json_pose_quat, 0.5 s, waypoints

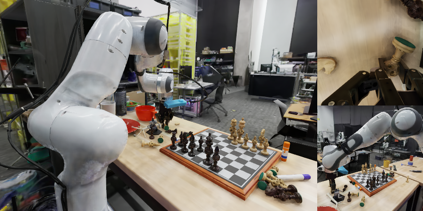R 585 323 13, -1 1 -100, -99 12 1, 26. Camera -99 -388 398, 64 72 -25, 75 -66 0
{"arm": {"position": [0.585, 0.323, 0.013], "rotation": [0.001, 0.663, -0.749, -0.005], "gripper": 0.026}}

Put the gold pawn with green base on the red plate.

{"arm": {"position": [0.589, 0.324, 0.035], "rotation": [0.001, 0.663, -0.749, 0.001], "gripper": 0.000}}
